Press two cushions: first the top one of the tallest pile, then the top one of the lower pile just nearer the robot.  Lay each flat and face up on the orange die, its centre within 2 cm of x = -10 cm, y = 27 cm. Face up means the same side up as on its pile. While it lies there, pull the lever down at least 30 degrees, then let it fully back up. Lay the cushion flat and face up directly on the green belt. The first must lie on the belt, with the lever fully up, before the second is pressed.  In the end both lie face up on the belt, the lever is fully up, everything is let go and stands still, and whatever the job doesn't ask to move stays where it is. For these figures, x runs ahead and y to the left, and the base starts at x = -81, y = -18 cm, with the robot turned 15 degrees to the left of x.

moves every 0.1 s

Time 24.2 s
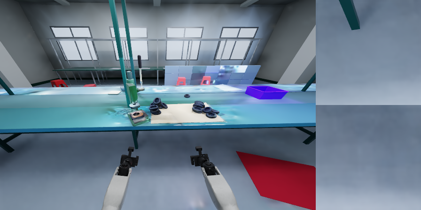C528 R584689365505563578599488503090e580656214 L443690364492562578599516498089e450656213 E500529

R499493500500497498500 L504487500501502499500 B500500501 E500501
R498487500500495496500 L506476500502504498500
R499482501500494494500 L508466500503506497500
R502482502500494494500 L507465500503506497500
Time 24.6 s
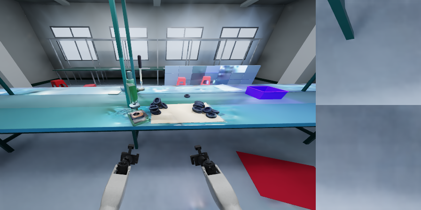C528 R583684365503563578598483510090e585656215 L445679365497560580599513493089e448656213 E500529

R500482502500494494500 L508465499502506497500
R499477502500492492493 L511458499503508497500
R498472502500490491493 L513450500504509496500
R499468503501489490493 L513445500504510496494
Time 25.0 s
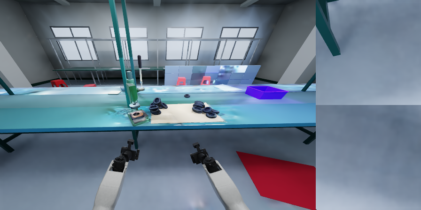C528 R580676365499563577594473523082e596653217 L451662364510556582598508483088e443655214 E500529

R502466504501489490500 L513443501504510496494
R502467503500489490496 L513442502505509496494
R500467503500489489500 L512443502505509496500
R500467504501489489495 L513443501505509496500e477493518
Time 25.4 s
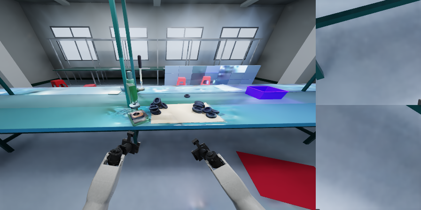C528 R579664366496564576584461537076e611648222 L458640365524550583595503470081e436653219 E500529

R500467504501489490500 L513443501505510496500
R501467504501489490495 L511442502505510497500
R501466504501489489500 L513443502505509496500
R501465504501489489495e532478521 L514442502505509496494
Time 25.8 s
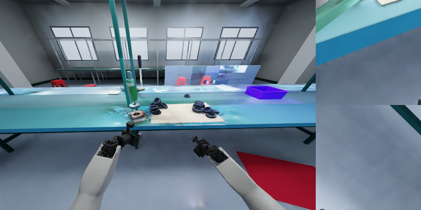C528 R577653366492566575571451551070e626640229 L464618365538542582591499458080e427649228 E500529

R501465505501489489500e529477521 L512442501505509497494e440469529
R499466505501489490495 L511441501504510498494e440465531
R497467504500488490500 L511436502505511497500e448464535
R500464505501489490495 L513431502506511497500e459465537
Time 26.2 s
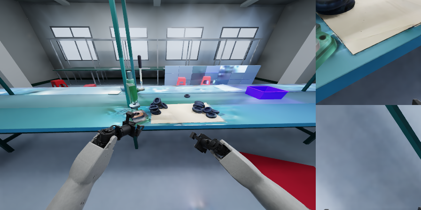C528 R576642367489568573554443562063e637630237 L470597365552535578584496446073e410639239 E500529

R502462506502489490500 L511435503506509497500
R500463506502489490495 L512440502506509497500
R499464505501489490500e516474521 L516443501505510496500e482472533
R498464505501489490495e512476521 L515444501504510496494e482469533
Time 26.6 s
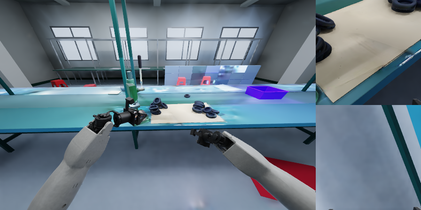C528 R575629368487570570535437569057e646618246 L478574365564527572575495434072e403629253 E500529

R497464506502489490500 L510441503505508497494
R495465504501488491495 L509439504506508496494
R498463505501489490500 L513439502506509495500e491468534
R499462506502489490500 L515442501505510495500e489464533
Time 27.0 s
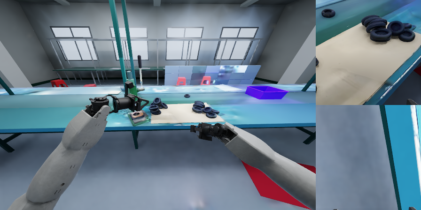C528 R573618368485572567515434574051e650608253 L484552365574518565566496425065e400618266 E500529

R497461506502488490500e503481519 L512441502505509496500
R497463505501488491494e500485518 L509436503506508496500
R495466505501489491494 L513436502505509495500e496460534
R493466504501488491494 L517440500504510495494e494457531
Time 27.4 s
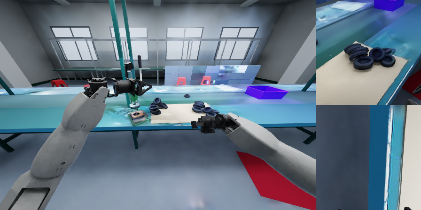C528 R572606369484575565493434575044e652600260 L490531365582510556556497418064e400605278 E500529

R495464505501488491500 L514439502505510496494e495455529
R497463505501489491495 L509434503506509496495e500456530
R497464506502489491500 L512431501506510495500e503456530
R495467505501489491495 L511444500505508495500e500461522
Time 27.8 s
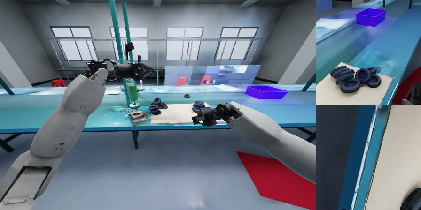C528 R571593369484577562472436572038e652593267 L494511366588503547547499412058e399592287 E500529

R495469505500489491500 L508457501504506496500e497466515
R495475506501491493500 L502477500502503498500
R493481507502493496500 L496492501
R494490505500495497500 L496501502e482485491
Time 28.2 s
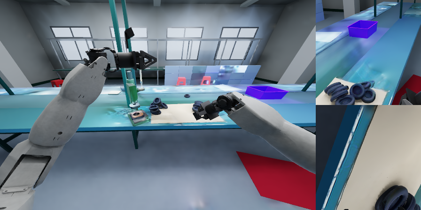C528 R570584371485578561459439568035e651588272 L497503365590499543543501410058e398584290 E500529

R495500505499497498500 L497502502e478481489
R494503506 L493500502
R495504506501498500500 L491492501
R495505506e499497503 Le486484493
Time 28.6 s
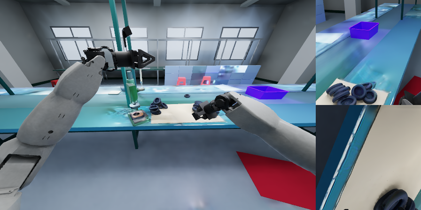C528 R569586373486579560456441567035e649588274 L496502365590499543543501410058e393580288 E500529

R495505505e500495502 L504506501e483482491
R498501503 L497503501
R500496502 L492492500
R500496502 L500497500
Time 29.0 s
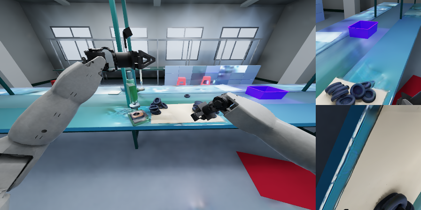C528 R568587374485579560455441567035e650587274 L495502365590499543543501410058e390577286 E500529

R499498501 L503504501
R499499501 L502505501
hold
hold
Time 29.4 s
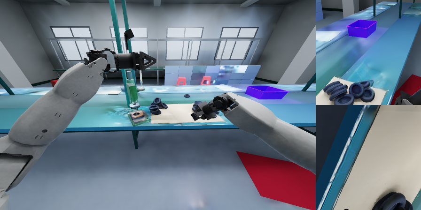C528 R568587374485579560455440567035e650587275 L496503366590500543543500410058e390576286 E500529

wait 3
B505499504
B510499508
B515498511
B518497512
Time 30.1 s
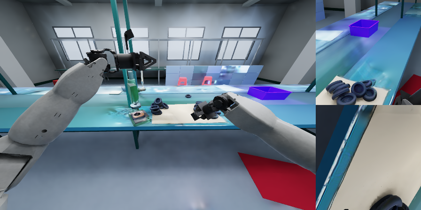C528 R568587375485578560455440567035e649587275 L496503366590500543543500410058e389576286 E500529

B520497513
B520496513
B520496513
B520496513
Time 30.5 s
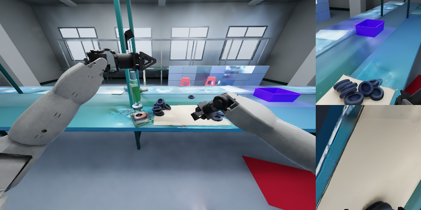C529 R567587374485578560456440567035e647587274 L494503366591500542542500409058e387576287 E500529

B520496513
B520497513
B520497513
B519497513
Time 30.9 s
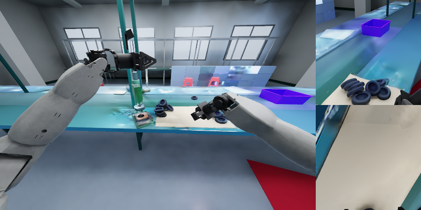C529 R567589377485578560455440566035e649589278 L495506368590500544544500410058e389579287 E500529

B519496512
B519496512
B519496512
B520496513
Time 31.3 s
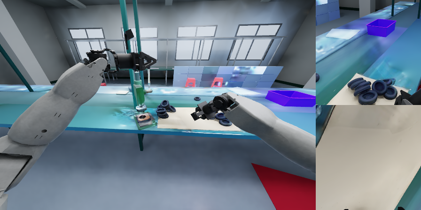C529 R565588375485578560455440566035e647588276 L493504367590500544544500410058e387577286 E500529

B520496513
B520496513
B520496513
B520497513
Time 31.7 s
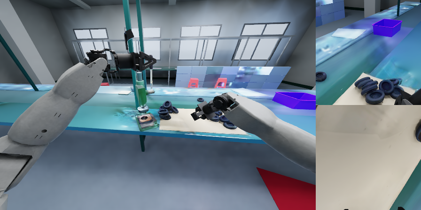C529 R566587374485578560456440567035e648588275 L494504366590500543543500410058e388577286 E500529

B519497513
B519497513
B519496513
B519496512
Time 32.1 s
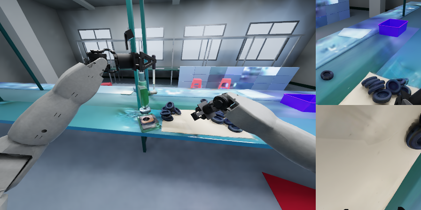C528 R567587374485578560456440567035e648587274 L495503366591500543543500409058e388576287 E500529

B520496512
B520496512
B520496513
B520497513
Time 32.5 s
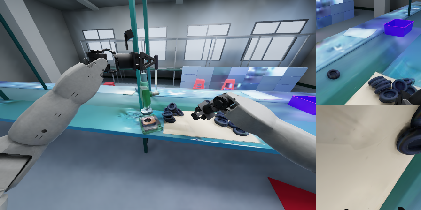C528 R562585373485578560456440567035e643586273 L489502365590500543543500410058e383575286 E500529

B520497513
B519497513
B519497513
B519497512
